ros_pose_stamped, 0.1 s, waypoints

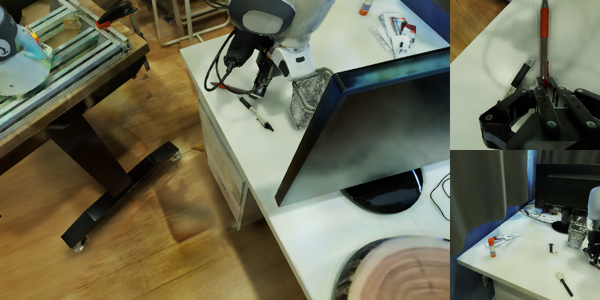R 410 380 14, -21 -9 -97, -40 92 0, 14. Camera 668 -36 626, -30 34 -89, 75 66 1
pose: {position: {x: 0.4100, y: 0.3795, z: 0.0143}, orientation: {x: 0.201, y: -0.973, z: 0.025, w: 0.111}}
gripper: {position: 0.0137}

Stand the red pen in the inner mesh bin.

pose: {position: {x: 0.4084, y: 0.3800, z: 0.0754}, orientation: {x: 0.202, y: -0.973, z: 0.024, w: 0.113}}
gripper: {position: 0.0001}
